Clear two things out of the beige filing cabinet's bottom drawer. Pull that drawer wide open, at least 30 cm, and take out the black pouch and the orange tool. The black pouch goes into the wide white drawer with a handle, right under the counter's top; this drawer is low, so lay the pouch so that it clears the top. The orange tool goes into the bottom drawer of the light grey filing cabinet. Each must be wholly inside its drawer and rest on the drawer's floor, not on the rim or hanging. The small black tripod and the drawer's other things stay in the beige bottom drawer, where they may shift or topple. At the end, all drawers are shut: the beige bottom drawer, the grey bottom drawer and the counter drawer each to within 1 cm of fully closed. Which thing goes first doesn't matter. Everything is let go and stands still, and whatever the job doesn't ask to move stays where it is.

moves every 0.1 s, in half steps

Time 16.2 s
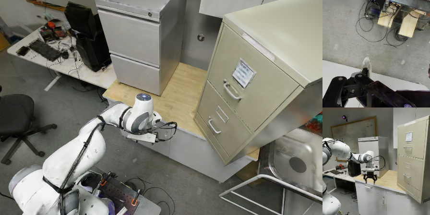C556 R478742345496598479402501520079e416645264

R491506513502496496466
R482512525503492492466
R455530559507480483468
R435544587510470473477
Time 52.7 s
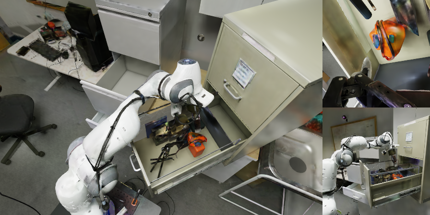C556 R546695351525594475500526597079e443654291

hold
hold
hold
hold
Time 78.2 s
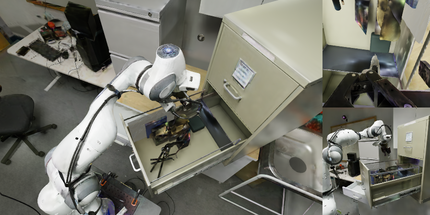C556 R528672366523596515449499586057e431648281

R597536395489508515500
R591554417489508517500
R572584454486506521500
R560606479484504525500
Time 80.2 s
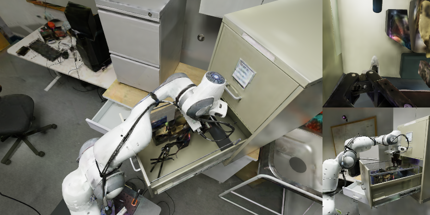C556 R545699352499600500455500589057e450657289

hold
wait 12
R498512498
R498522498
R498550500498502504500
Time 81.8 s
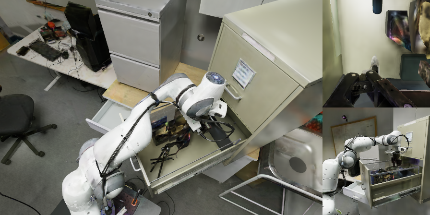C556 R545700351498600499455500589057e450657289

R502572502498502506500
R504590504498502506500
R506598506498502506500
R506602506498502506500
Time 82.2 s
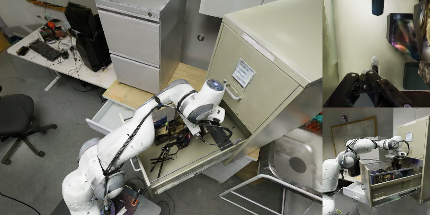C556 R544712351494600496455501589057e450657289

R506602506497502508500
R505598508499502508500
R505596508500502506500
R499576514
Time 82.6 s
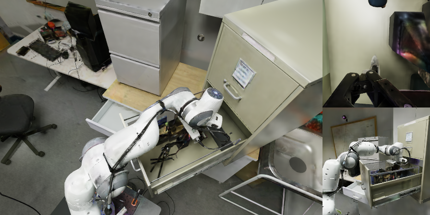C556 R544727351489599493455501589057e452659291

R490556519
R479534516502502502500
R469522514
R465514505502504504500
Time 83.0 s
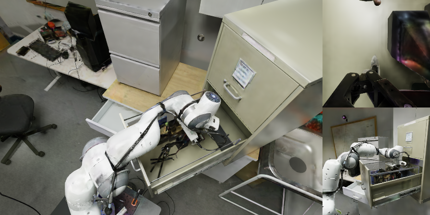C556 R541733351487599492454501589057e452659291

R462508499502504504500
R466504497500504504500
R470502496
R478502500
